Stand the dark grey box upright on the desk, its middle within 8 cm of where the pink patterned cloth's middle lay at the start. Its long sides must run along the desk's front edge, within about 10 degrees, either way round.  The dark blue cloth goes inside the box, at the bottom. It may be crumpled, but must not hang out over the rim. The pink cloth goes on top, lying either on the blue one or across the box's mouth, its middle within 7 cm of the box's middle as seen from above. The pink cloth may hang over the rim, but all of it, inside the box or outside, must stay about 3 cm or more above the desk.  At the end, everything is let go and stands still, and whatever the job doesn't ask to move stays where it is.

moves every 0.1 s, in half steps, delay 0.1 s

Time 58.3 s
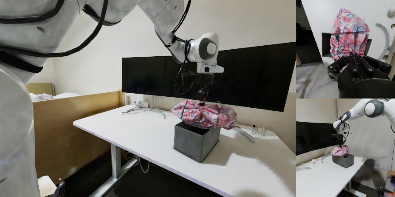C512 R575542403501600503561497579011e483451326

R496582494492498503490
R497582492492498503490
R497580492492498503490
R497580492492498503490
R497580492492498503490
R497580492492498503532
R497580492492498503532
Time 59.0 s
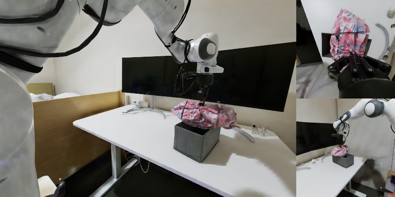C512 R575542403501600503561497579011e483451326

R498580490492498503530
R499582484491500504521
R496582480490500506512
R498580481491500504500
R500578482491500504500
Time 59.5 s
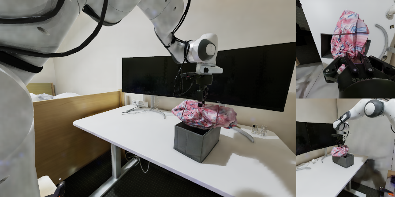C512 R575543404501600504561496579042e483452326

R502576483489498504500
R503572486490498502500
R504566488492498503500
R501556489492498503500
R501548489492498503500
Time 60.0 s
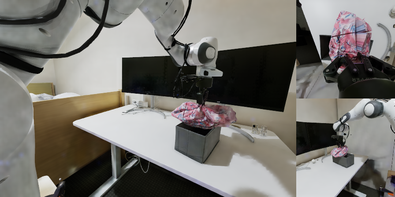C512 R575547403501600503561497579042e483452327

R499542488492498503500
R498542490492498503500
R498542490492498503500
R497540492492498503500
R500534496495498502500
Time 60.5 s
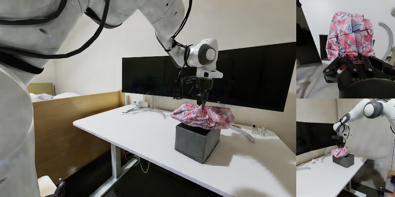C512 R574549402500600502562498579043e484453327

R501522498
R503514499
R502514501
R502514501
R502514501
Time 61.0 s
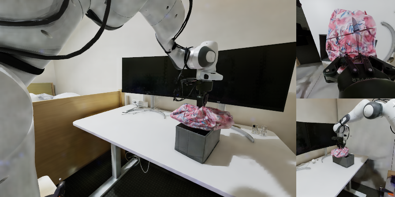C512 R574551402500600502561499579042e484454328

R502484501
R502452501
R502412501
R501376498
R489352486
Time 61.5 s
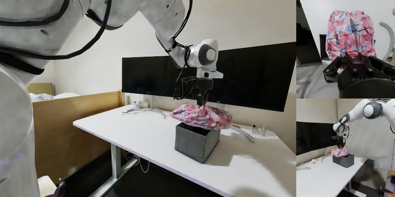C512 R575547402500600502561499579042e484453327

R477342475
R456386453496506500500
R439432435496510500500
R425474422495514502500
R432492434495512502500
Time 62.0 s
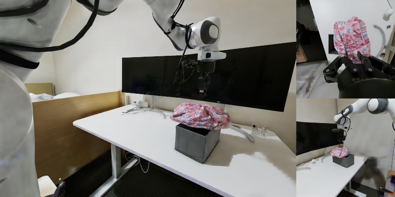C512 R572527398500600502562499579042e480446321

R430500435496512498500
R428502434497512496500
R421504426498512495500
R434498440500510496500
R434508440500510496500
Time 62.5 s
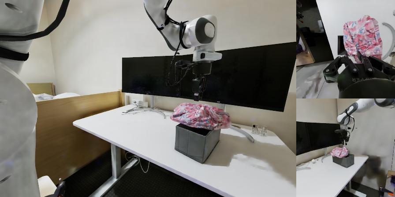C512 R561531387498600500566502575042e472438312

R436520441502512496500
R435534438500514496500
R447526453500512496500
R459538466500508496500
R469544478501504494500
